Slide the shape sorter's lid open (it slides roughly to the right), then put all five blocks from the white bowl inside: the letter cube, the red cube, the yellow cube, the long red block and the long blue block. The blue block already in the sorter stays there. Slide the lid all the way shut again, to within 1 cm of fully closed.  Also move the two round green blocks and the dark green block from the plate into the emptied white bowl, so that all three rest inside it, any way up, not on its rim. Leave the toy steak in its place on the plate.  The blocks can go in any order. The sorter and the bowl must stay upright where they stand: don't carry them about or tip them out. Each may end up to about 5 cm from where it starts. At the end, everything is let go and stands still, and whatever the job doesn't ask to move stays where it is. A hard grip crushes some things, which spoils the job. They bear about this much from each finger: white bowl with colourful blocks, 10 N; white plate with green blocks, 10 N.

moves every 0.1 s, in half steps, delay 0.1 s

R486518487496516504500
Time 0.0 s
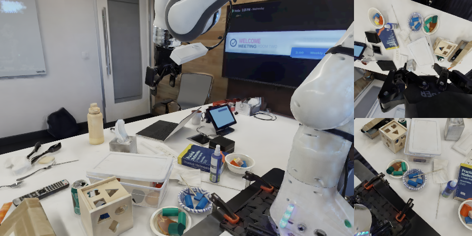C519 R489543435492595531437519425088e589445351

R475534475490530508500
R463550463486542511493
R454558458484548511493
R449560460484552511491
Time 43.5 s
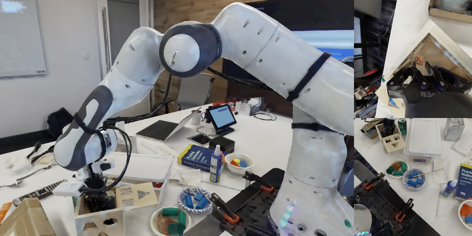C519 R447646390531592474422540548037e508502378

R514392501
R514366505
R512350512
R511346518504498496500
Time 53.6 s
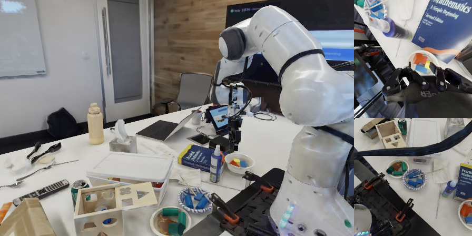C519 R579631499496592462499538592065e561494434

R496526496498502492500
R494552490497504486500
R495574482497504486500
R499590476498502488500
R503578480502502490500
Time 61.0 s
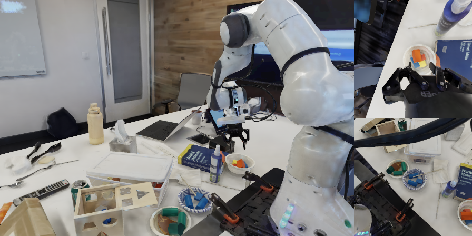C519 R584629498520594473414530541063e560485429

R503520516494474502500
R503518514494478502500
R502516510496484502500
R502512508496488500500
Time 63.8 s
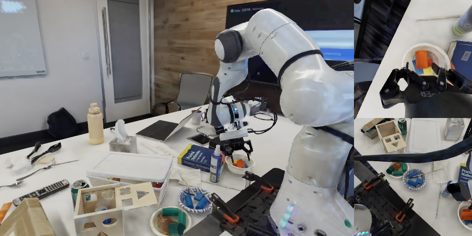C519 R590646494529592473411536529077e558496434

R494502498508506502500
R494502498508506502500
R494502498508506502500
R494502496506506502460
R494500494506506504460
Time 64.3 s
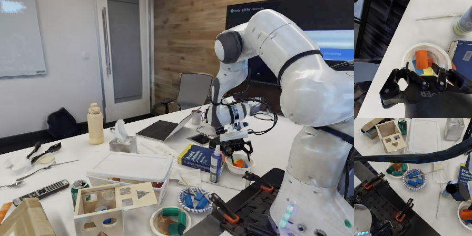C519 R590646494529592474411536529076e558497434

R494498494504504504460
R496496496502502502460
R498494496500502502460
R498494498500500502460
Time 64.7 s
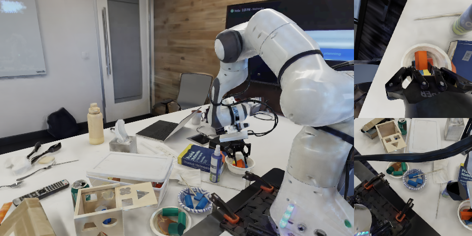C519 R590647494528593475412535532040e558496434

R498494500500500502464
R498496500500500502469
R500498502500500500469
R500500502500500500469
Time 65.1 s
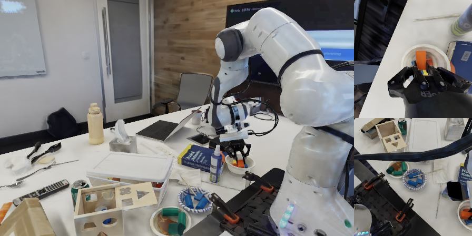C519 R589646493527593475412534532031e558495434

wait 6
R500494496498498500490
R500488490496498500490
R500454488
R501420486
R489388468500500502490
R482366449504498502490
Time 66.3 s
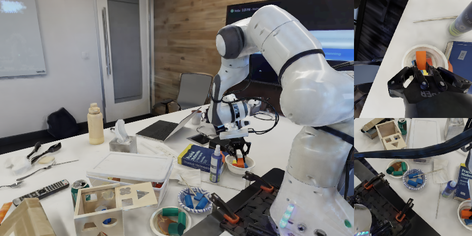C519 R589642494526594476412533533031e558491432

R471378425506498506490
R463398409506498506490
R465420407508498508490
R467434409512498506490
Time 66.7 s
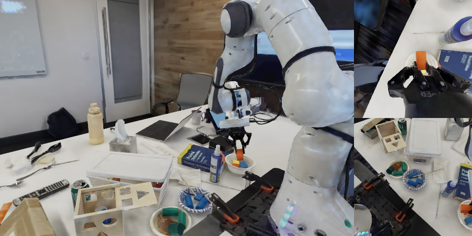C519 R583627486521595478410528535031e559477423

R467440413512500506490
R467442417512502506490
R459444420512502508490
R453446424514502509490
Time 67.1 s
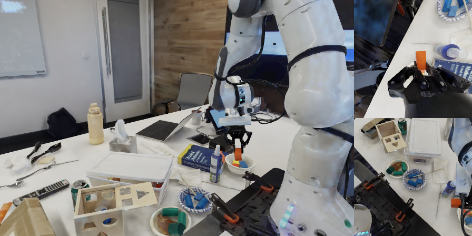C519 R577620474516597483409522536031e561465413

R451450430514502509490
R445456432512502508490
R438460434512502506490
R438464440512502506490
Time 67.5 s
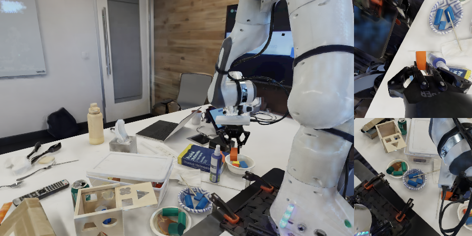C519 R568615464511599488409515537031e564458403

R434468443514502509490
R432470445516504511490
R432474449516504513490
R426476449514504513490
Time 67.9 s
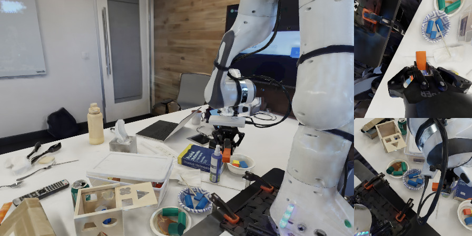C519 R559612456507599493408510539031e565453396

R420478449512504512490
R420480453510506510490
R416484455506506506490
R414486457504506504490
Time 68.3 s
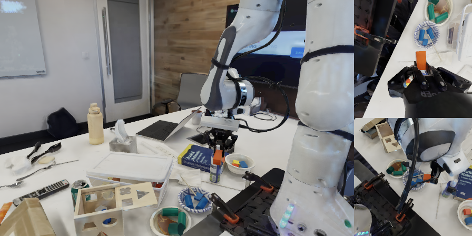C519 R546610447502600498408502540031e567450389

R415488461504506502490
R415490463502506502490
R415492463
R417494465
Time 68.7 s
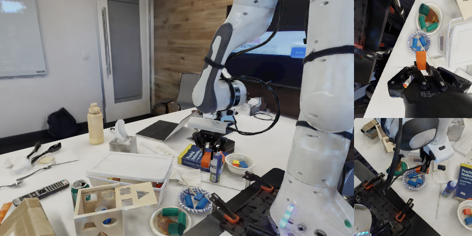C519 R534609440500600499409501541031e565450386

R415494467
R411494469502504500490
R411496473
R409498473
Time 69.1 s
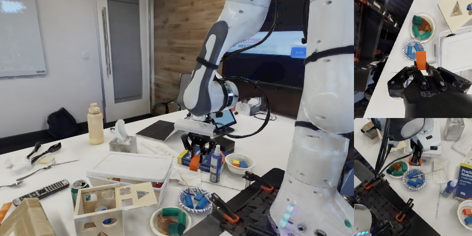C519 R522608433499600499409500542031e562450383

R409502473500504498490
R415506475500504496490
R436508486498504494490
R446510488498504494490
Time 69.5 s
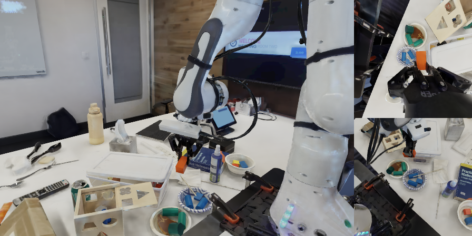C519 R509607427497600501410497543031e559450381

R454510492498504494490
R456508492498504494490
R460508493498502494490
R464508495498502494490
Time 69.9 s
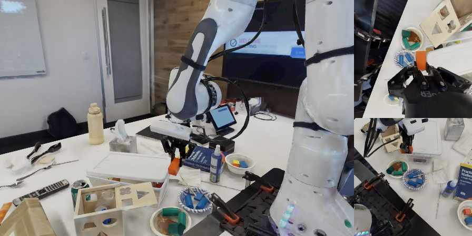C519 R503607424497600501410497544031e556451380

R468508497498502494490
R472508499498502494490
R474508499498502494490
R474508497498502494490
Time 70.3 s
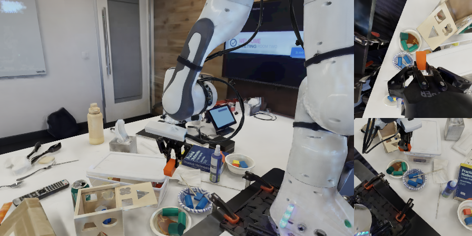C519 R500607423497600501410497544031e555452379

R474508497498502494490
R480508499498502494490
R486508503498502494490
R490506506498502494490
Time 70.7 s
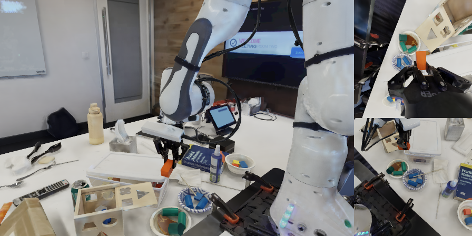C519 R497608422497600501410498544031e553452379

R492506506498502494490
R492506506498502494490
R492506506
R492506506
R496506506
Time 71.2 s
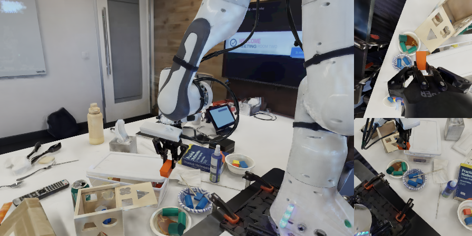C519 R497608422498600500411499545031e553452379

R500504506
R502502506
R504500504
R502498500
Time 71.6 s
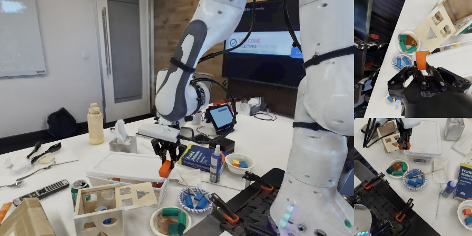C519 R496609422500600500411500545031e551453380

hold
R500496498
R500496498
hold
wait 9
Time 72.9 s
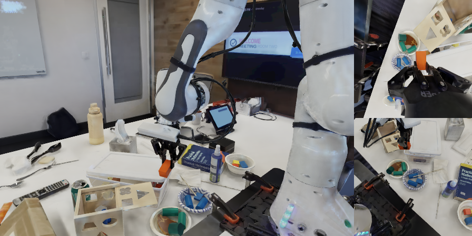C519 R496608423500600500411500545031e551453380

R504500498
R504502498
R504502498
R479502485
R451502474500500502490
R425502463
R407504459498502504490
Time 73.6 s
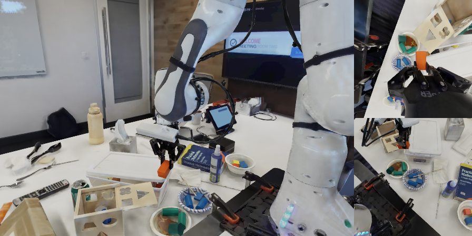C519 R495608421500600500411500545031e551453379

R399508458
R397514462
R397520462498504502490
R395524462
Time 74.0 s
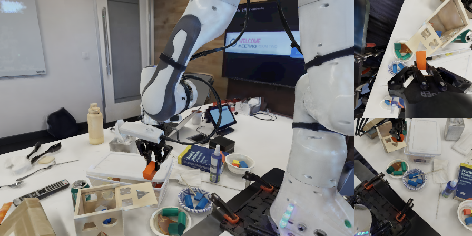C519 R481606414498600500411498545031e548454376

R395526460498504502490
R395526458
R395526458496504502490
R396526456496504502490
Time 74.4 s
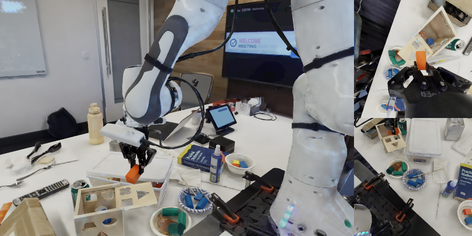C519 R468606408497600500411497546031e542457374

R396526456496504504490
R394528456494506504490
R396534454494506502490
R396540454494506502490
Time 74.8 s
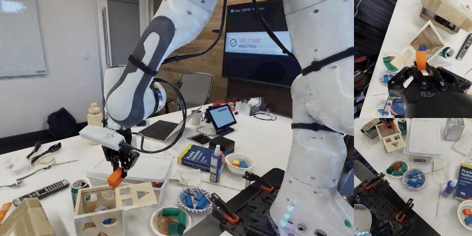C519 R455606402495600500412495547031e537460373

R403562458494504502490
R413582461494504502490
R435606472
R451620480
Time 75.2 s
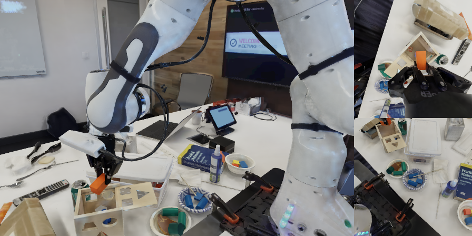C519 R444610397494600500412495547031e530466371

R462628487
R466632491
R470626491
R472618493496502504490
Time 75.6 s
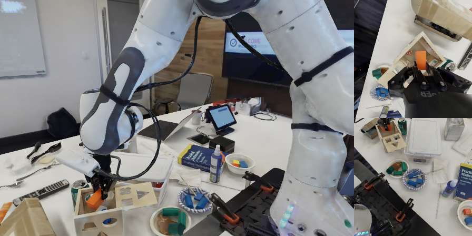C519 R441624396496600500412496548031e521475372

R474604493496502506490
R476594493496502506490
R480586493496502506490
R482584493496502506490
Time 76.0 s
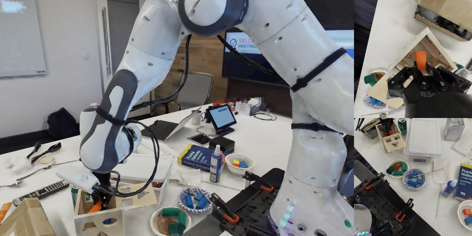C519 R440635396496600500412496548031e515484373

R484568491496502506490
R486552491494502506490
R486540489494502506514
R488530492494502506507
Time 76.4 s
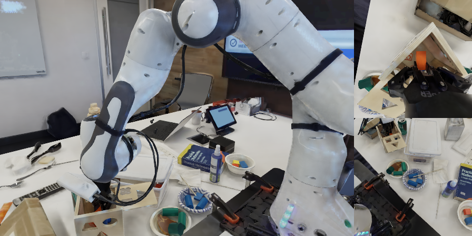C519 R440641396496600500412496548031e513488373

R488528492494500506507
R490528490494500506500
R492528492
R496522496
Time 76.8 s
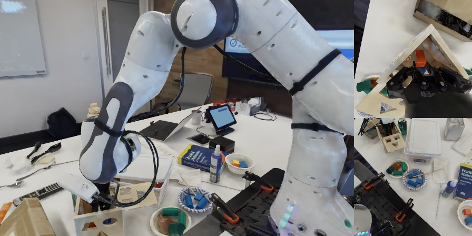C519 R439642395494600498413496549038e513489374

R496514498
R498504500
hold
R500494500
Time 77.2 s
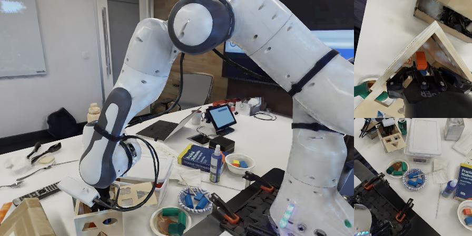C519 R439645395493600498413495549038e512492375

R502494500
R504496498
R504496498
R508490498500500496500
R514484497
R516458497
R518432497
R522400497
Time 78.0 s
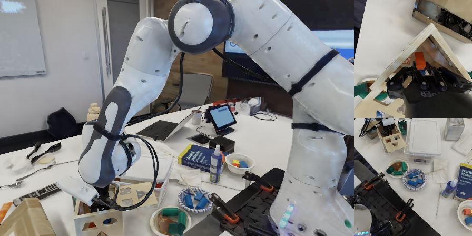C519 R437644395492600498413494549038e512490375

R526376497
R530360497
R534356497502500496500
R536394497
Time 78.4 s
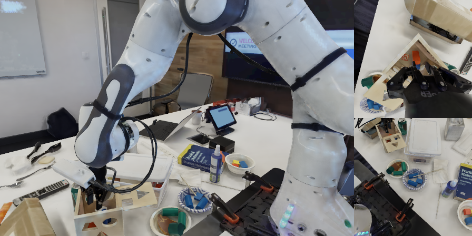C519 R436628395491600497413494549038e517481374

R540436495502500494500
R540472497502502492500
R534494499504502492500
R528500501504500492500
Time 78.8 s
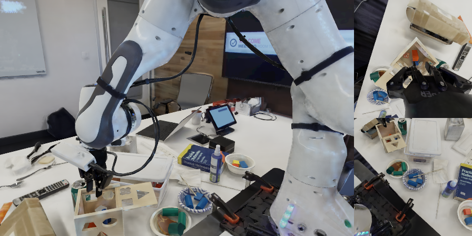C519 R437618395490599496413493549038e523473373

R522496501504500492500
R518494501502502494500
R510492500
R506492502
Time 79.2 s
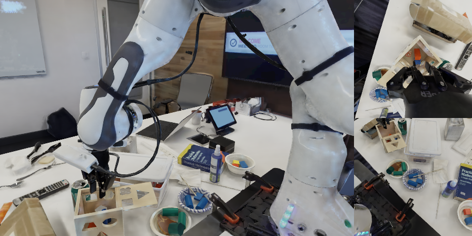C519 R440619395493600498413495548038e523473372

R504494502
hold
hold
hold
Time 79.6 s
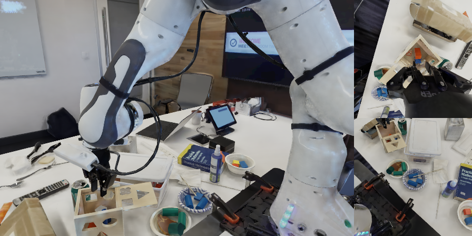C519 R441617395494600498413496549038e524472371

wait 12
R524500513500504500500
R551498526500508498500
R553498528500510500500
R567492537500512500500
R575486539502514502500
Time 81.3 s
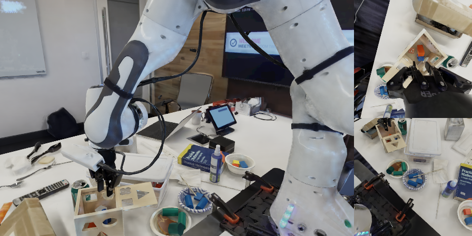C519 R446619398496600498414498551038e525471373

R583482541502516502500
R589480541502518502500
R591480541500520502500
R589480539500520502500
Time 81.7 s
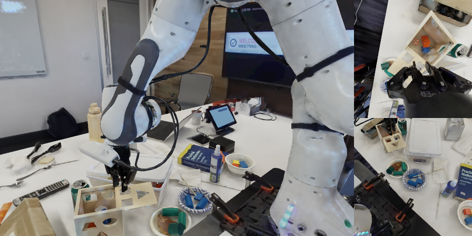C519 R458619404498600499418499557038e529467374

R589480541500520502500
R589480541500518504500
R587480541502518504500
R588480543502518504500
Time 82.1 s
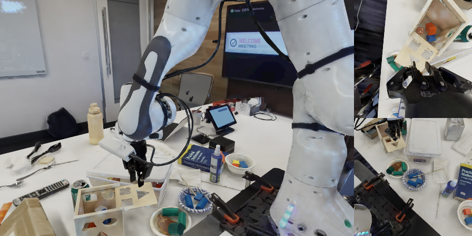C519 R471618410500600499423501564038e534464376

R588480543502516504500
R586480543502516504500
R586480543502516504500
R586478545502516504500
